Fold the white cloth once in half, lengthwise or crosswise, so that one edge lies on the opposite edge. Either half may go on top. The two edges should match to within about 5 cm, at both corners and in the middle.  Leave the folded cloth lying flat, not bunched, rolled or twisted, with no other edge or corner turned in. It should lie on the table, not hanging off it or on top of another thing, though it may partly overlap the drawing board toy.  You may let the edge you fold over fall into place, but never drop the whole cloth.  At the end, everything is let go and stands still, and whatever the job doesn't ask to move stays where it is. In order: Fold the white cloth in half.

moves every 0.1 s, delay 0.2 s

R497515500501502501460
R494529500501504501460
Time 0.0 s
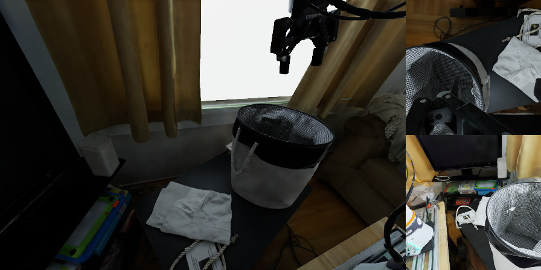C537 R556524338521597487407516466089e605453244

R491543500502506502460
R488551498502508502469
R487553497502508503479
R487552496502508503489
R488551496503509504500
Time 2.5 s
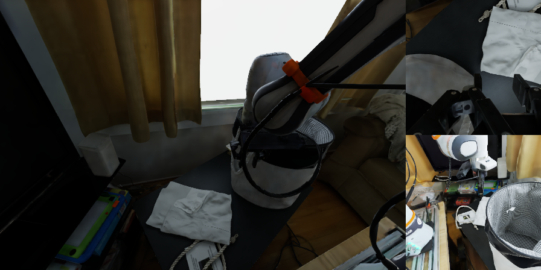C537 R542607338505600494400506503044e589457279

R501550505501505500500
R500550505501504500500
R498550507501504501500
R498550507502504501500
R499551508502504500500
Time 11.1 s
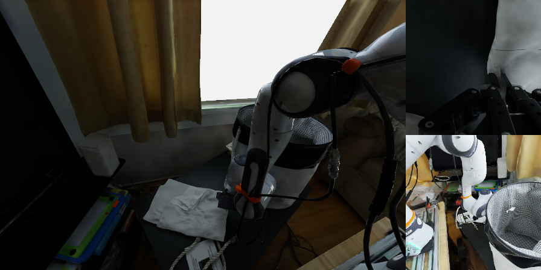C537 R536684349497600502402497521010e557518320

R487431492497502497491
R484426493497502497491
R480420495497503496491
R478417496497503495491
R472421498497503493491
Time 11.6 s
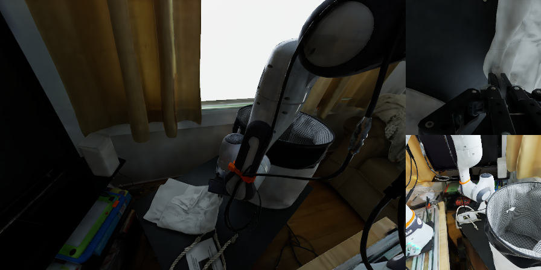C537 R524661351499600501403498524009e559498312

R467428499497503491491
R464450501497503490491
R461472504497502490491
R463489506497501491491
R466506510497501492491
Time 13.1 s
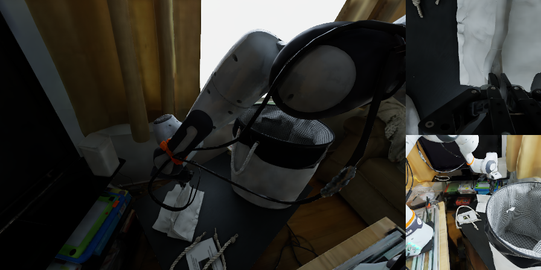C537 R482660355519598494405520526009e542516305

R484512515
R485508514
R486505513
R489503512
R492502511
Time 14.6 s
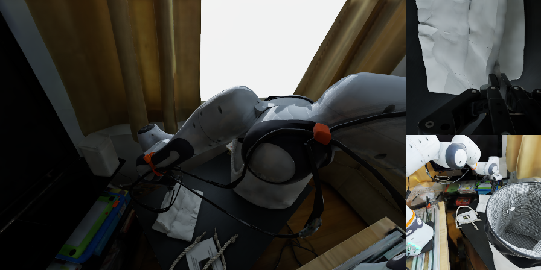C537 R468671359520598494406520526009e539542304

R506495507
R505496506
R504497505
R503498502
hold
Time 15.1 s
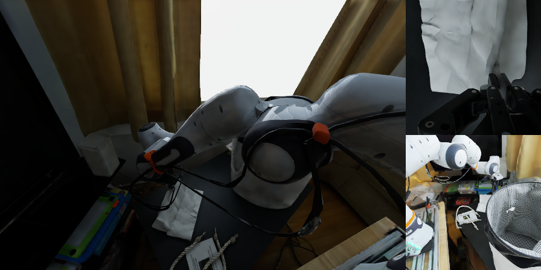C537 R469670360520598493406521527009e539542304

hold
hold
R489489502502499507540
R478478504504499513540
R482458502504499515540
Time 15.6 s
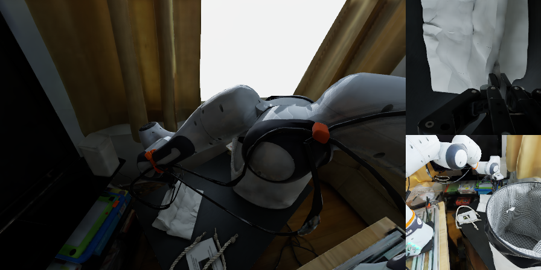C537 R468669361518598495406518527016e540538304

R494441495502499513540
R513432483500500509540
R527428472499500507540
R540432461498499505540
R537452462497499503531
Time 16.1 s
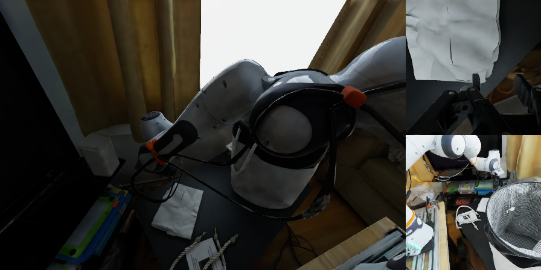C537 R464652364504600501404504528062e542521304

R543457456497499502523
R544457455498499503513
R546452454498499503500
R548446452499499504500
R549442452499499504500
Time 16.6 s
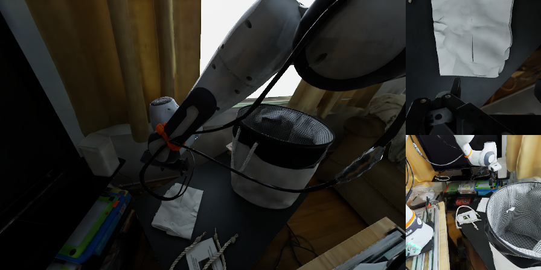C537 R475639356504600500404503528089e547499301

R538454461499499504500
R526468471499499503500
R514482480500499503500
R506491486500499503500
R502496490500499503500
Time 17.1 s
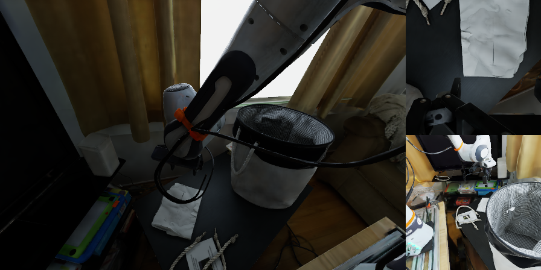C537 R487626346503600500404503528089e555482296

R499496491500499503500
R499495493
R499494496
R500495498
R500497500
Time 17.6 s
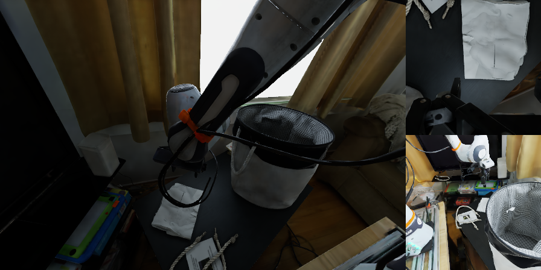C537 R487625344501600500404501528089e557480295

hold
hold
R499502501
R499502501
R499502501
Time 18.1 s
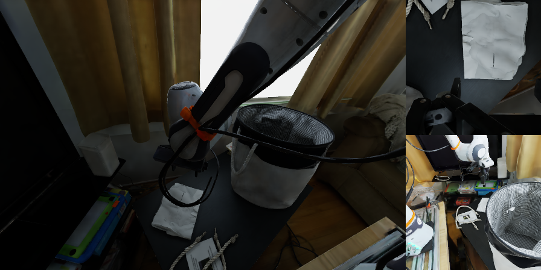C537 R488624344500600500404500527089e558479294

R499502501
R499502501
R499502501
R499502501
R499502501
R499502501
R499502501
R499502501
R499501501
R498501501
R498500502
R498500501
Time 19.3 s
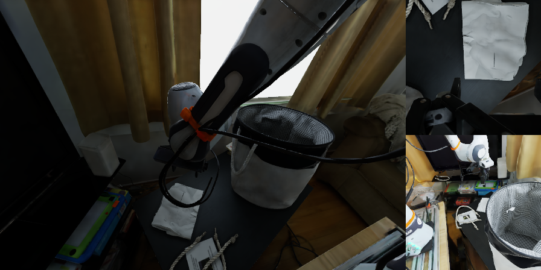C537 R488624344500600500404500527089e558479294

hold
hold
hold
hold
hold
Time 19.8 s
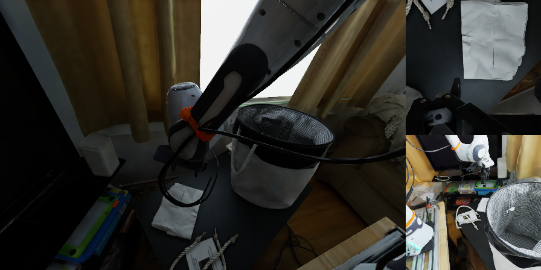C537 R487624344500600500404500527089e558479294

done
